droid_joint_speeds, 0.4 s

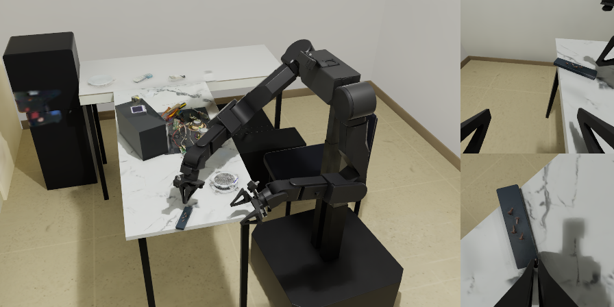R joints -56 -3 58 -42 -43 3 58, 604 66 43, 34 28 -90, 66 -75 2, 5. L joints -3 -4 2 104 6 -1 -32, 449 233 75, 94 0 -35, 1 -100 2, 99. Camera 905 1429 1213, -28 -78 -56, -94 34 0

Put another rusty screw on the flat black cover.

[0.00, -0.08, -0.01, 0.14, 0.01, 0.00, -0.11, 1.00, 0.00, 0.00, 0.00, 0.00, 0.00, 0.00, 0.00, 0.01]
